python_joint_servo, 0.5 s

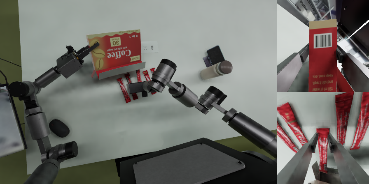R joints 140 -110 -131 -70 14 113 -129, 419 -21 21, 15 -2 -99, 6 100 -1, 22. L joints -102 -88 88 -87 -89 64 31, 621 160 167, 46 -89 3, -58 -28 77, 45. Torso joints 577. Base. Camera 342 104 723, 6 -15 -99, -22 -97 13
right.servo_j([2.443, -1.926, -2.278, -1.213, 0.239, 1.976, -2.245])
right.gripper.move(0.022)
left.servo_j([-1.773, -1.543, 1.544, -1.521, -1.547, 1.124, 0.535])
left.gripper.move(0.045)
torso.move(0.577)
base.move(0.000, 0.000, 0.000)

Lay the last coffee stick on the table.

right.servo_j([2.442, -1.925, -2.237, -1.200, 0.317, 2.048, -2.324])
right.gripper.move(0.000)
left.gripper.move(0.039)
